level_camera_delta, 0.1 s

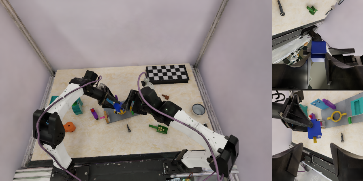R -35 709 387, -55 58 60, 78 62 12, 70. L -112 759 426, 80 59 -6, 53 -66 54, 33. Camera 983, 0 83 56, 100 0 0

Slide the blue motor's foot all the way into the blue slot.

R500500500500500500501 L518478506497500490467
